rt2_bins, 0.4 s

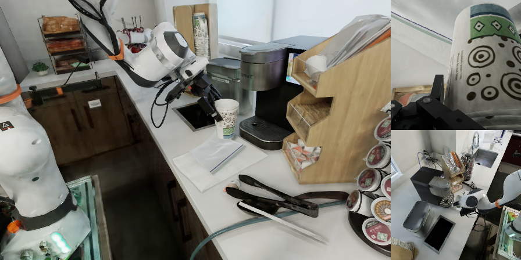R 559 58 129, 41 -39 -82, 66 75 -2, 82. Camera 194 -549 479, 34 80 -49, 90 -43 -8

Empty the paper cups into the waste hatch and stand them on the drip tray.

0 135 171 139 101 149 151 21
